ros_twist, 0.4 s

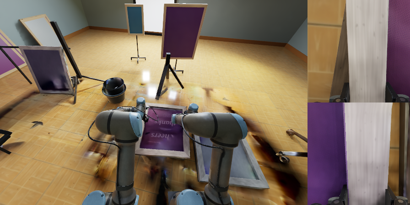R 596 -383 113, -2 1 -100, -17 -99 0, 51. L 664 49 117, -2 0 -100, -15 -99 1, 51. Camera -59 -42 1145, 70 -2 -71, -1 -100 2

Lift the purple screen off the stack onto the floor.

right_twist: {linear: {x: -0.001, y: 0.011, z: 0.000}, angular: {x: 0.00, y: 0.00, z: 0.00}}
right_gripper: {position: 0.011}
left_twist: {linear: {x: 0.000, y: 0.011, z: 0.000}, angular: {x: 0.00, y: 0.00, z: 0.00}}
left_gripper: {position: 0.010}
